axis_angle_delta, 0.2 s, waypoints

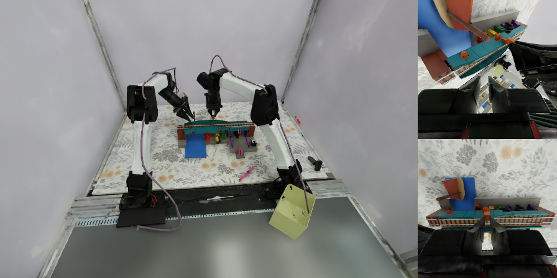R 407 -16 149, 45 -2 -89, 0 -100 2, 12. L 372 106 158, -14 -69 -71, 9 -73 68, 21. Camera -381 67 707, 73 -6 -69, -8 -100 0

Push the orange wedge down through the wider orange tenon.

right position: 0.0 0.4 0.0; rotation: 0.60 -0.80 0.02 1.5; gripper: 0.0
left position: 0.0 0.0 0.0; gripper: 2.2
